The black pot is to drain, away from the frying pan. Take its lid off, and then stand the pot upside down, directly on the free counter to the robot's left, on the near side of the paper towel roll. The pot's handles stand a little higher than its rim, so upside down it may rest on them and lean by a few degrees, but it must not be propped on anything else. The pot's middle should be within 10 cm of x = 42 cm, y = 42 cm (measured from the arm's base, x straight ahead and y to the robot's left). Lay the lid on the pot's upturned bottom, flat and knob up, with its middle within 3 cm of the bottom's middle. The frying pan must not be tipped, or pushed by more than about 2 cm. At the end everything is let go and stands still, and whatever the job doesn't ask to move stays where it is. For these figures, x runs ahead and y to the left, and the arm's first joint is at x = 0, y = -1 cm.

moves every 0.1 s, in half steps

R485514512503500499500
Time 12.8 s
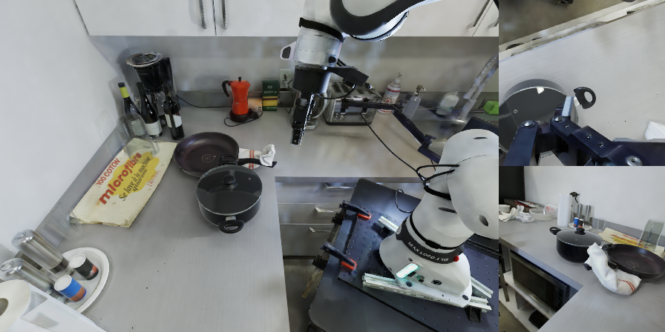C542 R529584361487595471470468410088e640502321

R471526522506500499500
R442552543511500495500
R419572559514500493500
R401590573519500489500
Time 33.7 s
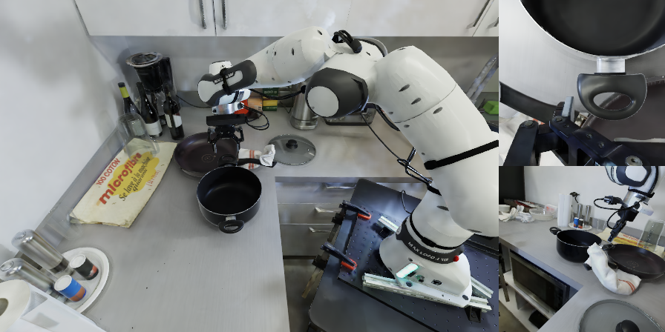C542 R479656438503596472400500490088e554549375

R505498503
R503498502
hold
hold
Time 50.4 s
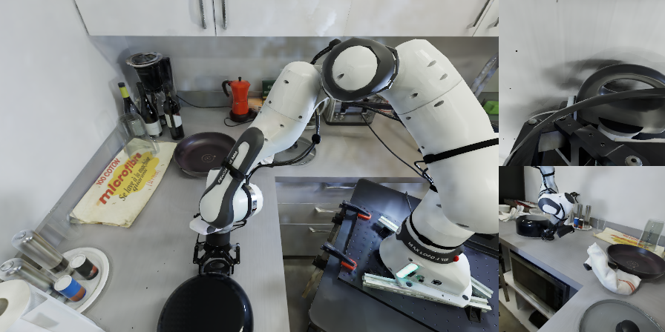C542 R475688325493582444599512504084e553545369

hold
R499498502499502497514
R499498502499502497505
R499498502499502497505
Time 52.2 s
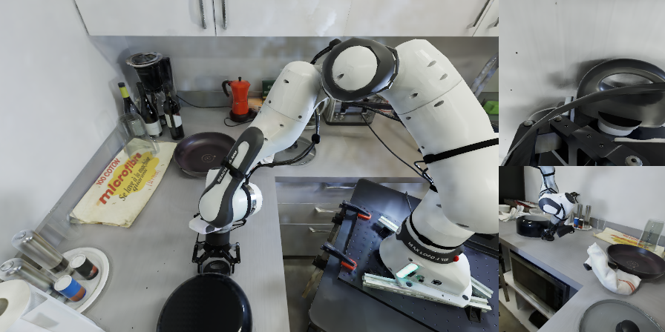C542 R475688325493582444599510503088e553544369

R504458529
R507426550
R512402565
R521388569507510497500
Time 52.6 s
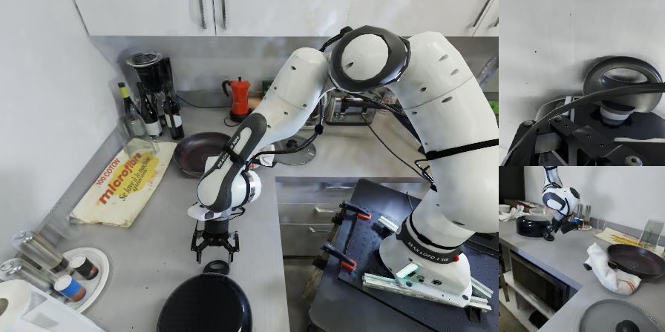C542 R474679332493582444599510502088e557538369

R530382566512522493500
R540378558518538488500
R547372553523550484500
R552368552526558483500
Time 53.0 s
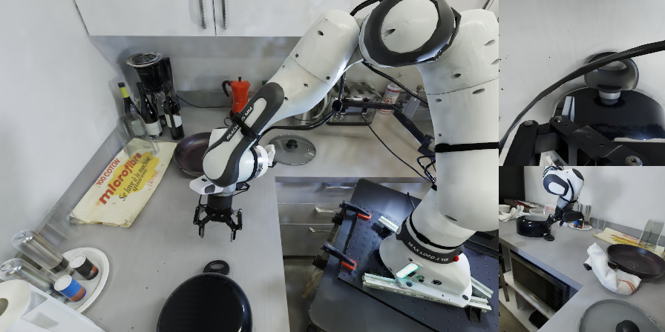C542 R476665342490586450599506489088e565526366

R553366557528562483500
R556372567530566484500
R556378571530566484500
R560392579528566483500
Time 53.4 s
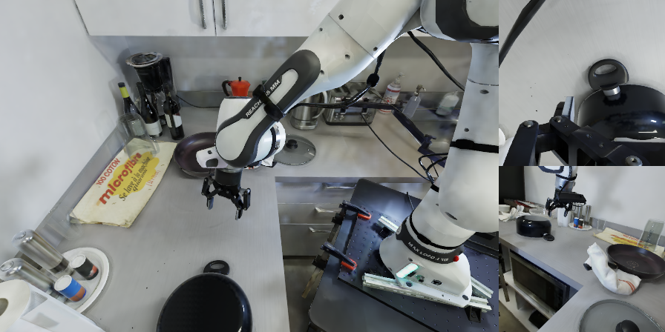C542 R483644354485594469590500456088e579509351

R565404587529564481500
R574420602524560482500
R579430615517558485500
R585448629509554489500
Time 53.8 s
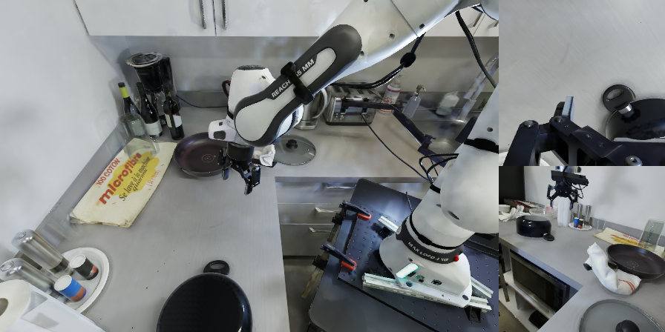C542 R492632371487598484572499431088e591503342

R587462640506550492500
R590480647503546492500
R589492648503544492500
R584500648503542492500
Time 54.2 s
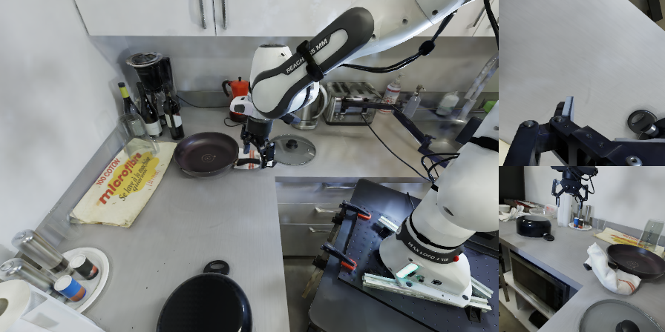C542 R507627394488599489553497415088e597501342

R578504646503542492500
R572502647503540492500
R567502651502540494500
R564506656502540494500
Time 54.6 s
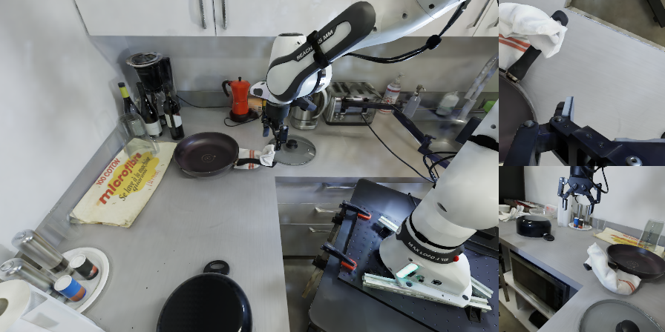C542 R522626416490599494533497406088e599501346

R562512659500540493500
R561516661500540493500
R560518663500540493500
R557518666500540493500
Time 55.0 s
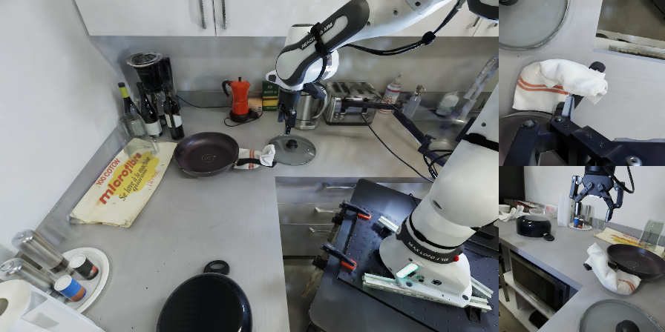C542 R535625439493600497512498401088e598504354

R559518667501540491500
R558522669501540491500
R559524671501540491500
R555548669501544491500
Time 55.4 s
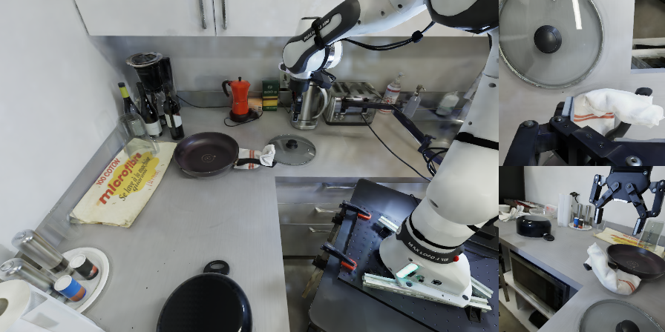C542 R548625462496600499490499401088e596509365

R553568665501548491500
R540614642500534493500
R526650619501520496500
R504676584499508497500
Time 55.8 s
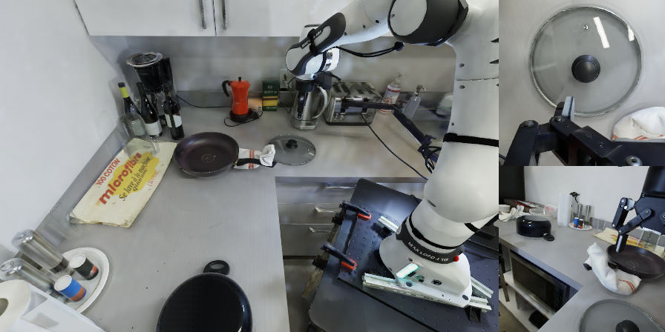C542 R559637479501600499473499404088e592518378

R488688562
R475664541
R470634530503502507500
R469586525503502509500
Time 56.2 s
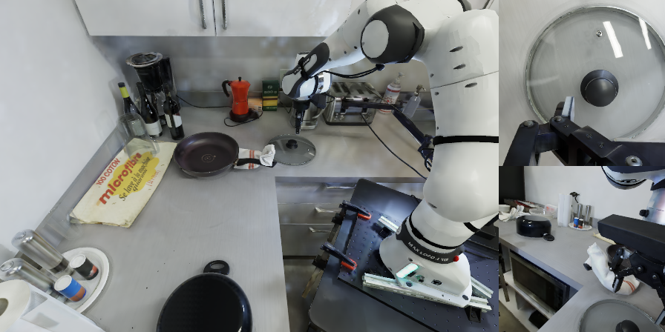C542 R560659483504600498472499404088e587529387

R468548522503502509500
R469524520503500509500
R472516517503500509500
R474518514503500509500
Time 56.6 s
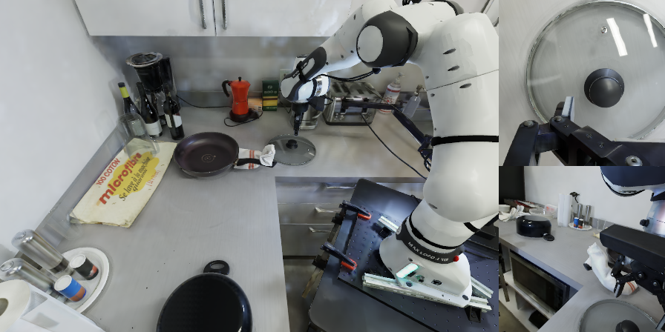C542 R559660484504600499472500404088e586532389

R476520511502500508500
R479522510503500507500
R487518508
R493512507
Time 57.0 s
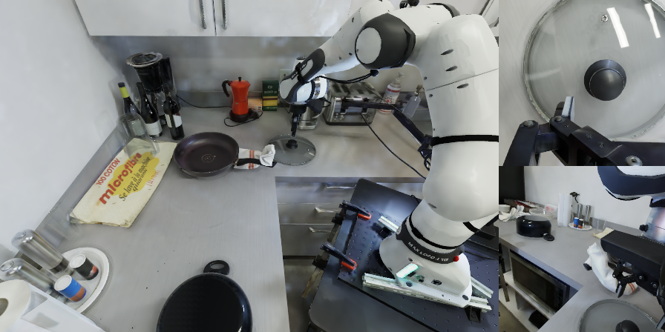C542 R556663485501600500471500404088e586533390

R498506503
hold
R502496501
R501494498
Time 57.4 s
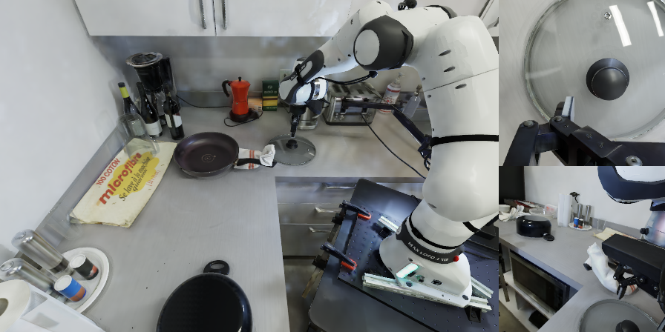C542 R556664486500600500472500404088e586534390

R502496497
R501496496
R501498496
R501498496
R501498496
R501498496
R502516497
R502534497
R504558498
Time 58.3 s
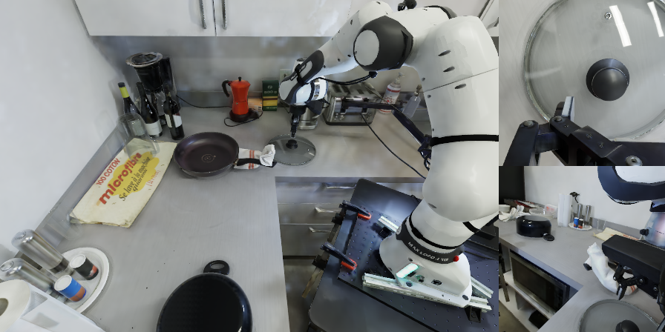C542 R556665485500600500472500404088e586535391

R504580498
R503580502
R502572504
R499556509
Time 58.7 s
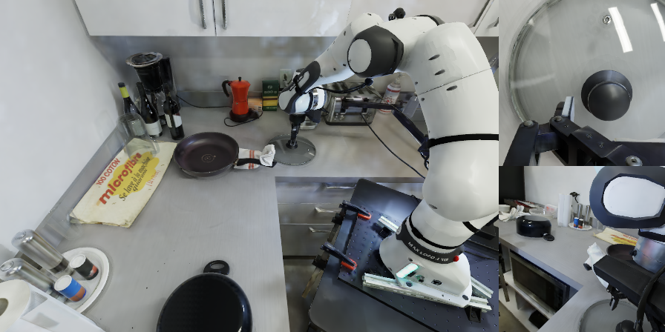C542 R557675484501600500472500404088e585539393

R497542512
R496526514
R496518514
R497512512502500501460
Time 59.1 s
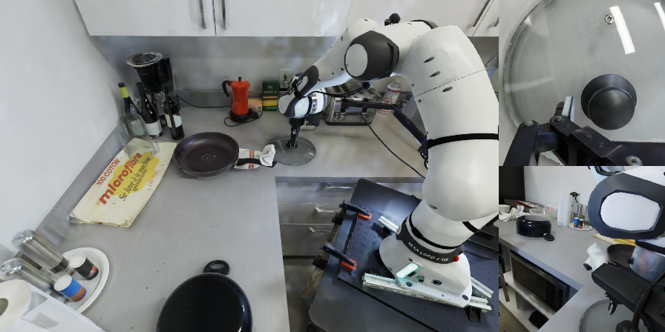C542 R557678484501600500472500404087e584542395

R497508512501500503460
R498508511501500503460
R498508511500500500460
R499510509500500500460
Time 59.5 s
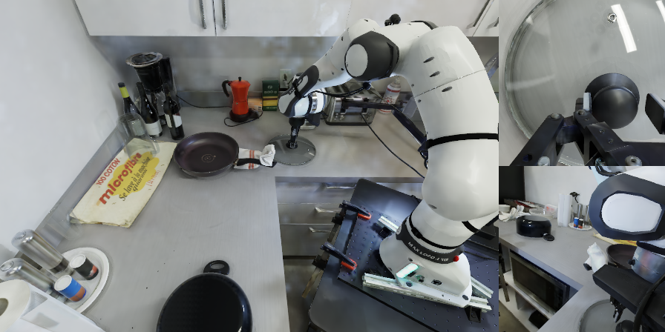C542 R557678485500600500472500404053e585542395

R498508506500500500460
R499506502500500500460
R498506499498500499460
R499506497498500499460
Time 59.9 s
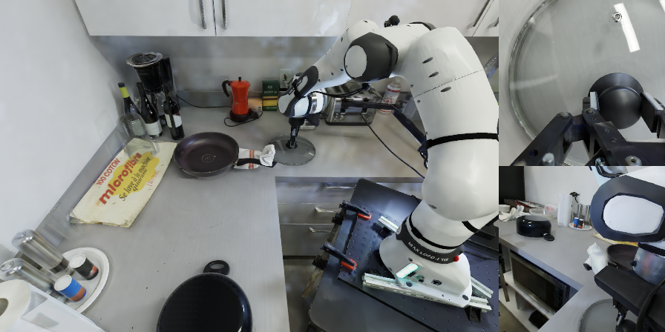C542 R557678486500600500472500404046e585543395

R499506497498500499460
R499506497
R499506497
R499506497
R499506497
R501506496
R501506496
R501506496
R501506496
R501506496
R501506496
R501506496
R501506496
R501506496
R501506496
R501506496
R501506496
R501506496
R501480496
R501454496
R501406496
R501356496
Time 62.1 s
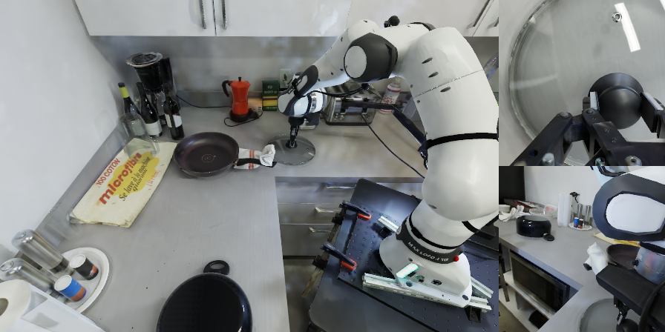C542 R556677486500600499472499404046e585542395

R502306497
R506272494
R510258485
R514260476
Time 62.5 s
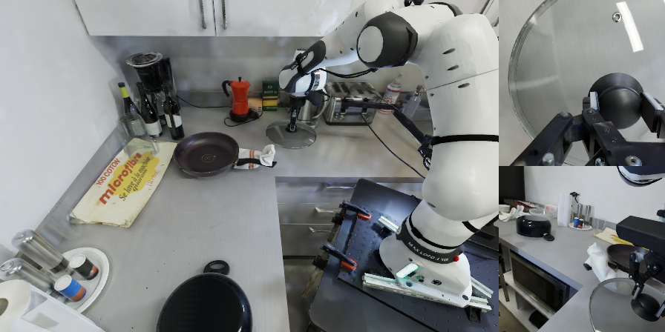C542 R554652488498600499472498404046e588531389

R505280446
R497300418503498495490
R480344376503496495490
R470382340502494494490
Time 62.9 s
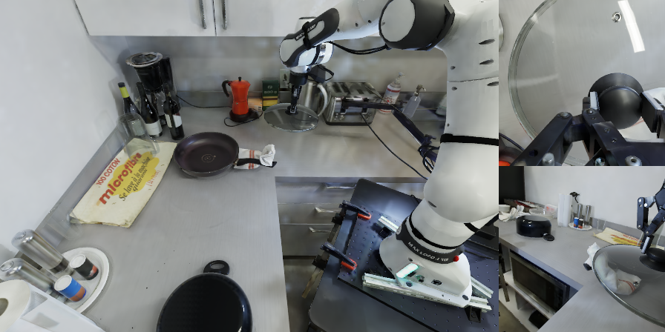C542 R550628481497600499476498403046e591519378

R464422312502494494490
R462450301502494494490
R461464299503494495490
R463470304507494497490
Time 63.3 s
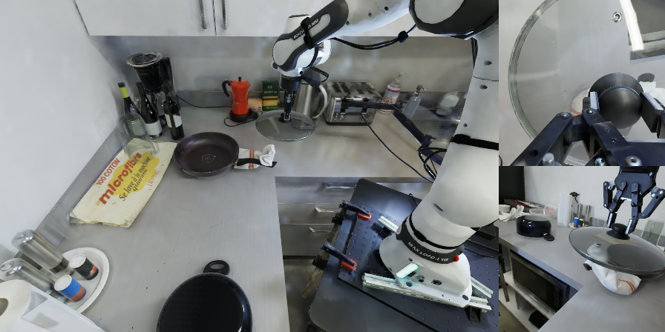C542 R539625456500600496482496402046e592509364

R464470310510494499490
R466468314510494499490
R466468316511494502490
R467468319511494502490
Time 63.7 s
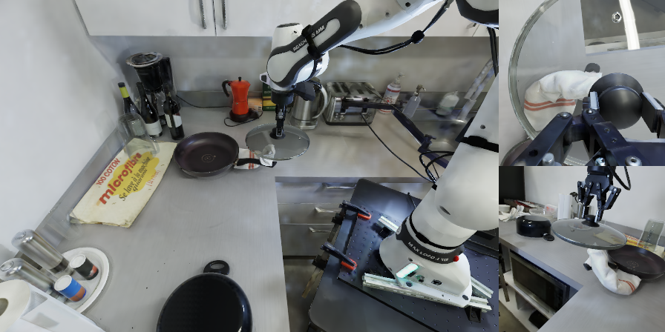C542 R529625430501600495488495401046e595504352

R465470322511494502490
R465470325512494501490
R466472328511494502490
R464472331511494502490
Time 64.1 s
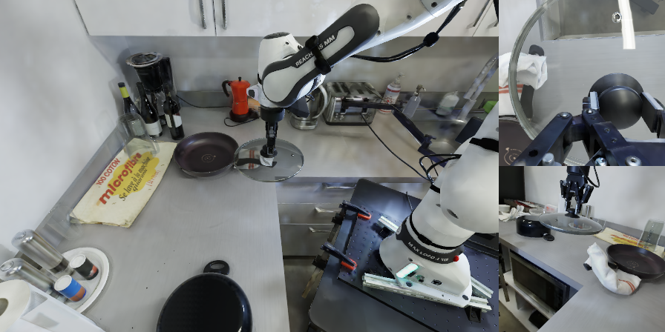C542 R519625404502600495494495400046e598501343

R464474334511494502490
R462476337511494502490
R461476339511496505490
R460478341510496507490
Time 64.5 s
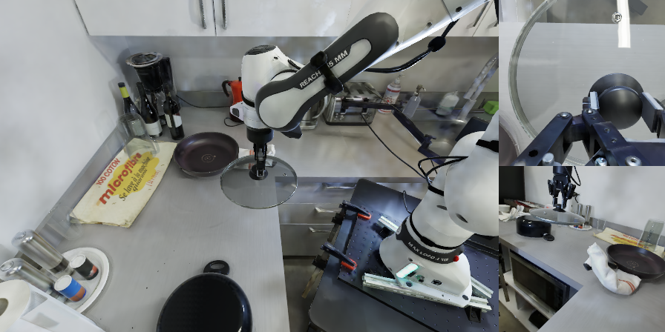C542 R509626379503600496500496400046e599500336

R459478342508496506490
R457478344508496506490
R456478346507496507490
R454480346506496506490
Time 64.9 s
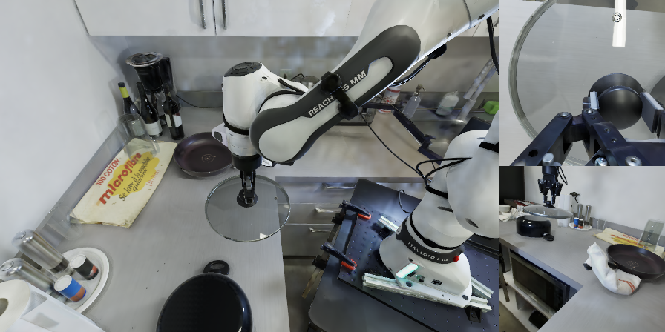C542 R500626354502600498506498400046e598500332

R448482347506496506490
R441484350504496505490
R433486352504496505490
R429488354505496503490
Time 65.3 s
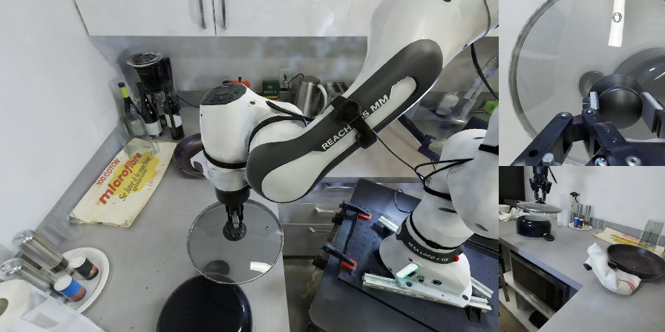C542 R492626328502600497512497401046e594501330

R428490356507496504490
R425490356508496503490
R428502360506494502490
R430512364506494502490
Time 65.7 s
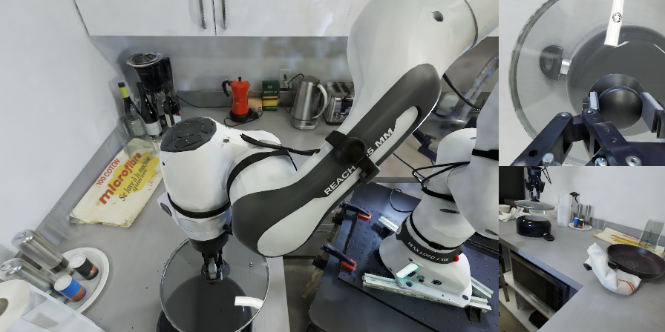C542 R482627304500600497517497402046e583504329

R443540395507496500490
R454564421507500500490
R467576459507502500490
R474580485508504503490
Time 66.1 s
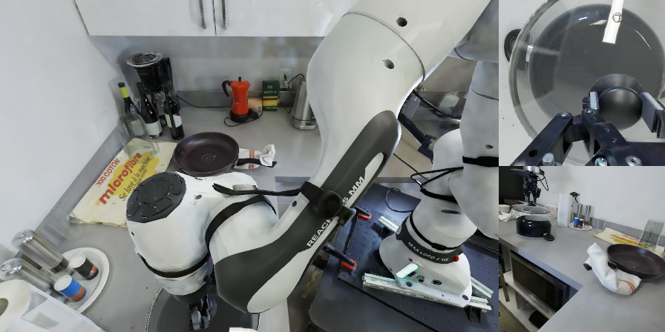C542 R477638290503600497520496402046e571511329

R479562503508504506490
R483542511507504507490
R488520511507504507490
R489508509509504508490
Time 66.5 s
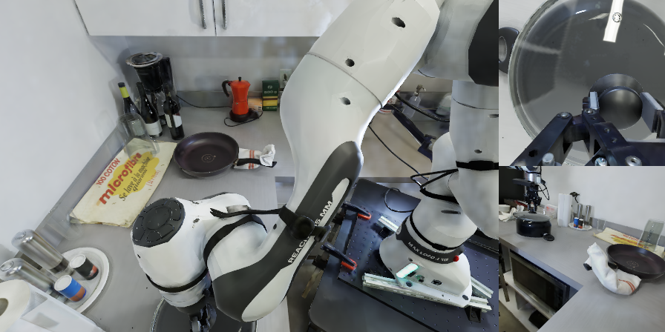C542 R476649289504600496520495402046e563516330

R492500509509502508490
R494504508509502508490
R497502508507502507490
R499502509508502506490
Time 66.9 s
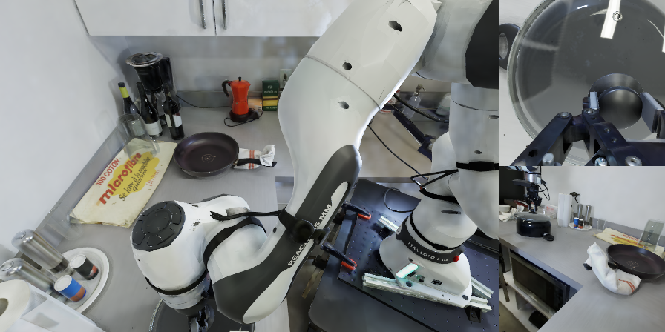C542 R475649290502600497520497402046e563517329

R499500509507502504490
R499500509507502504490
R501500510507502504490
R501500510507502504490
R502500508507502504490
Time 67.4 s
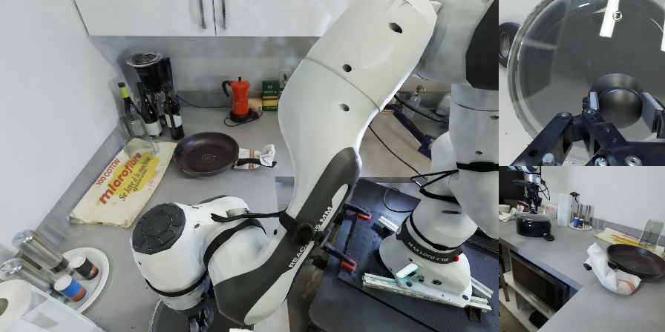C542 R474650290502600498519498402046e563517329

R503498507505502503490
R504498508
R507498507
R509498508
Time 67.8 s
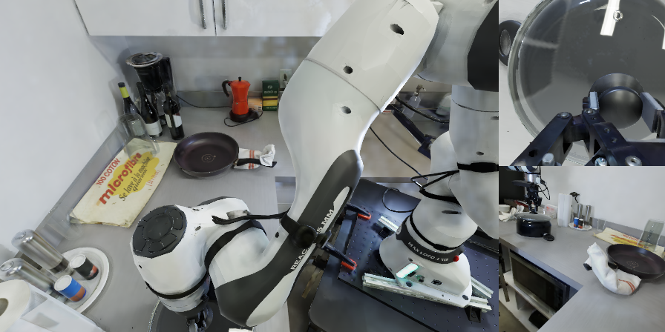C542 R474650290500600499519499402046e563517328

R509498508
R509498508
R509498508
R507498507
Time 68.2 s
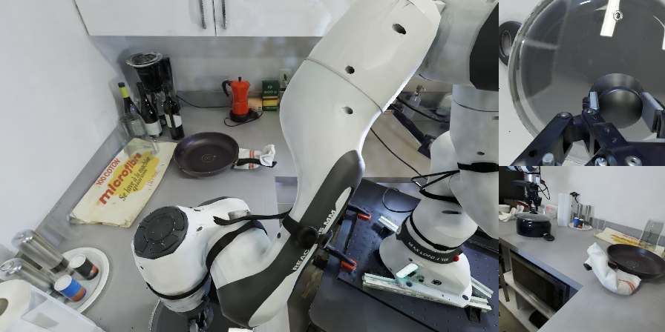C542 R474650290500600500518500402046e563516328

R507498507
R505498503
R503498502
hold
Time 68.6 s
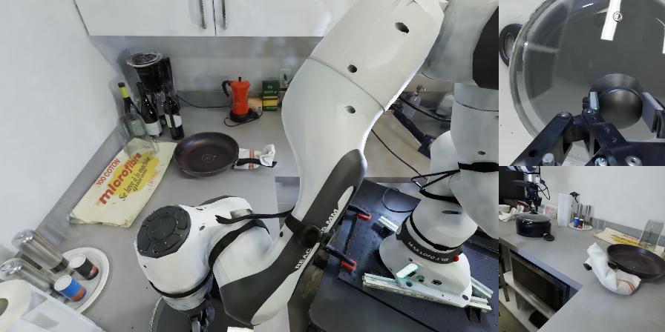C542 R475650291500600500518500402046e564516328

hold
hold
hold
R499498497500500500540
R499498497500500500540
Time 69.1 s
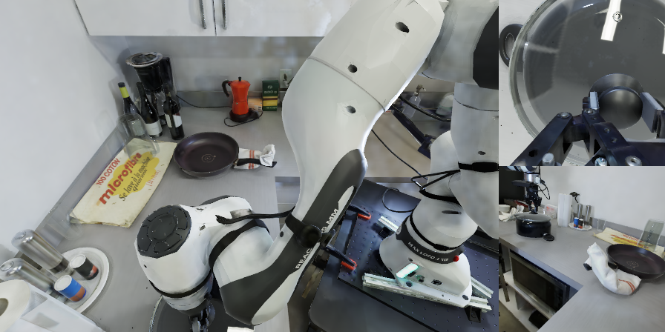C542 R475650291500600501518501402049e564516328

R499498497500500500540
R499498497498500499536
R498496496498500499527
R498498496498500499519
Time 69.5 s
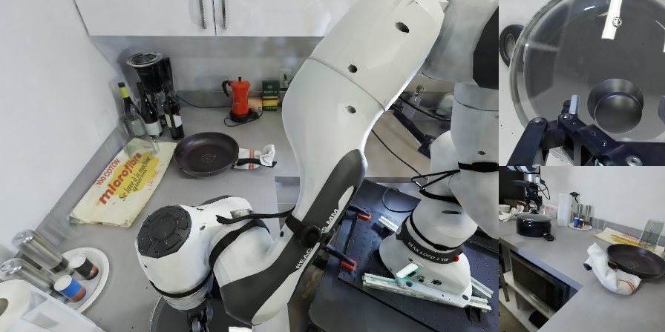C542 R475650291500600501519501402083e564516328

R498498496498500499510
R499498497
R499498497
R499498497
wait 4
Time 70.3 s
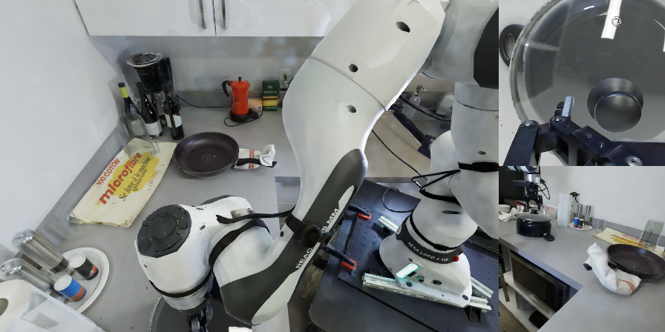C542 R475650291500600500518500402088e564516328

hold
R498474499
R498450499
R500410500
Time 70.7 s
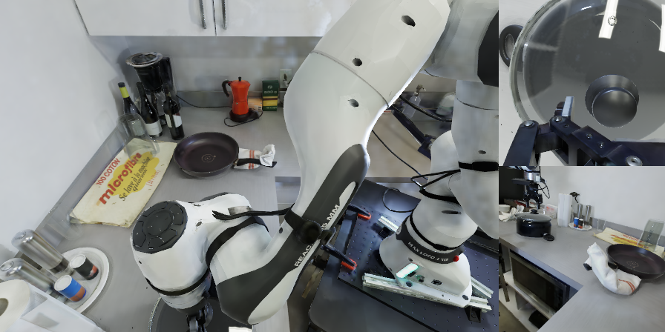C542 R475646290501600500518499402088e565515328

R501378503
R502380504
R504394505
R504436505
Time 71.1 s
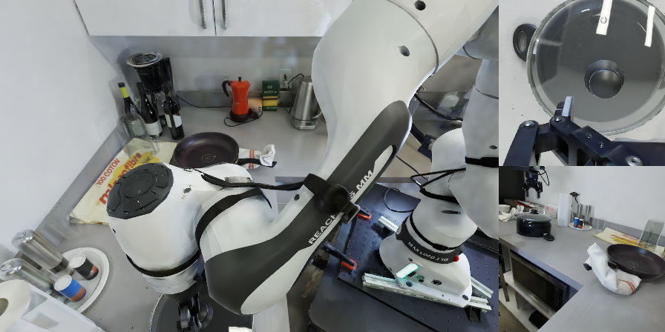C542 R474629290501600500518500402088e573509327

R504472505
R502498504
R501508506
R499510504
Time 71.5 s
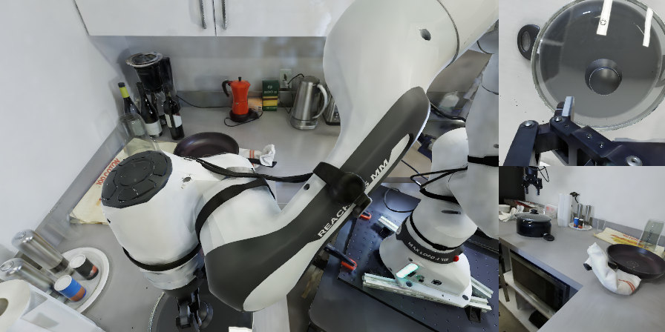C542 R475626290500600500518500402088e576508327

R501510503
R501510503
R500510500
R498508499
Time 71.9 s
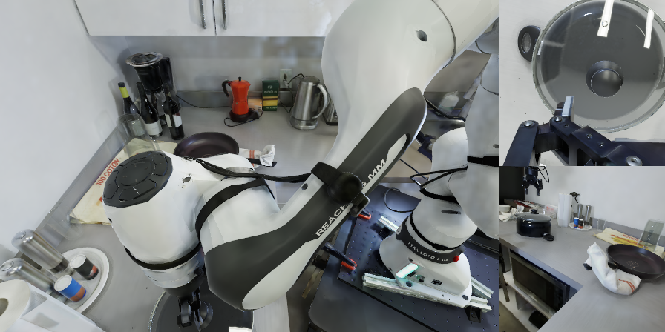C542 R475627291501600500518500402088e575508327

R497504498
R497502498
R496500499
R496498499
R496498499
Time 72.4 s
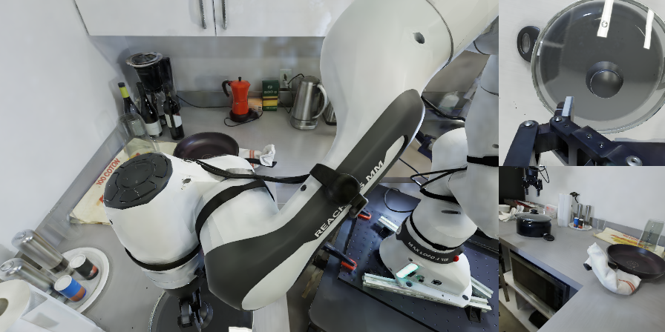C542 R475627291501600500519500402088e575508327

hold
hold
hold
hold
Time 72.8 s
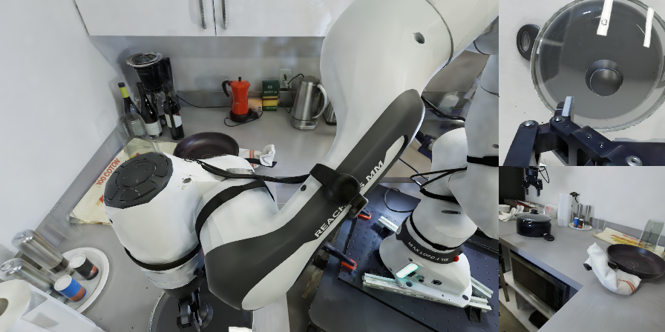C542 R475627291501600500519500402088e575508327

hold
hold
hold
hold
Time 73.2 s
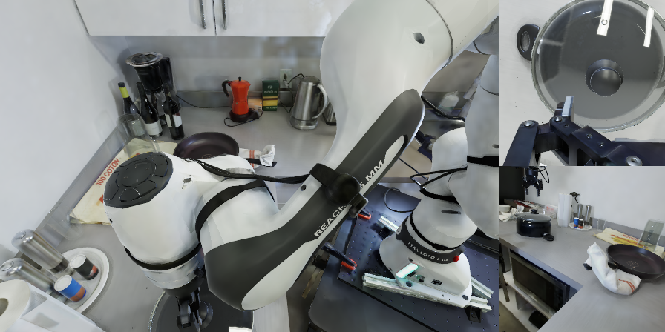C542 R475627291501600500519500402088e575508327

hold
hold
hold
hold
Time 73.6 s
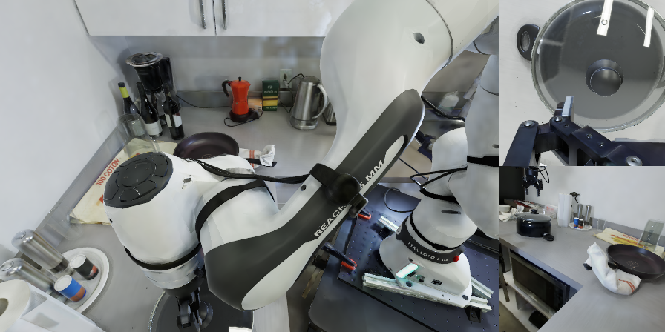C542 R475627291501600500519500402088e575508327

hold
hold
hold
hold
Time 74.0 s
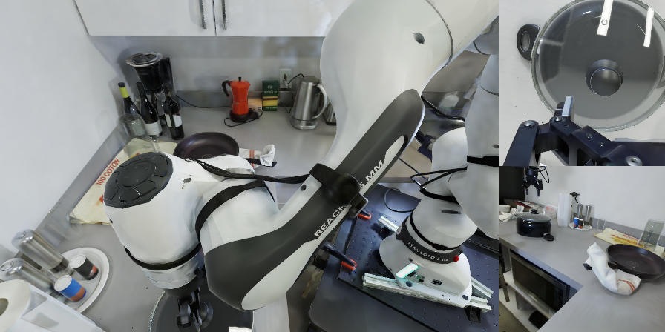C542 R475627291501600500519500402088e575508327

done
